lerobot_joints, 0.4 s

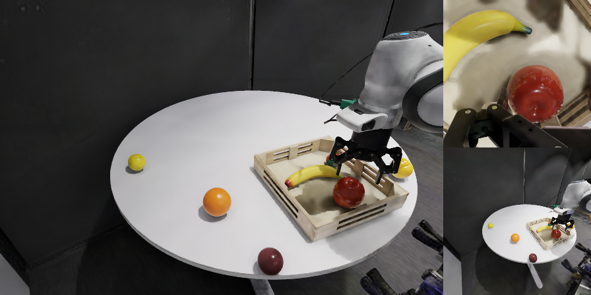R joints -41 18 32 -147 -30 160 -102, 439 -28 76, 0 -1 -100, -85 -52 0, 88. Camera 199 536 531, 69 -45 -56, -56 -82 -3
{"j1.pos": -41.0, "j2.pos": 18.3, "j3.pos": 32.1, "j4.pos": -146.7, "j5.pos": -30.3, "j6.pos": 159.9, "j7.pos": -101.9, "grip.pos": 100}

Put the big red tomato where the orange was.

{"j1.pos": -34.0, "j2.pos": 26.1, "j3.pos": 24.3, "j4.pos": -143.0, "j5.pos": -37.6, "j6.pos": 163.6, "j7.pos": -95.0, "grip.pos": 100}
